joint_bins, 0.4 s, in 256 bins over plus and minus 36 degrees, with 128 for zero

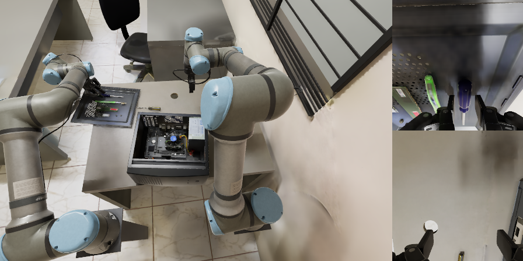R joints 94 -59 85 -116 -89 94, 661 -123 201, 0 0 -100, -100 0 0, 87. L joints 99 -20 43 -98 -124 -67, 796 422 26, -10 -56 -82, 99 -17 0, 32. Camera -59 -14 980, 48 -12 -87, -13 -99 6

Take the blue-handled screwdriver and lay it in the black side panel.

128 128 128 128 128 128 254 128 123 128 133 128 128 90
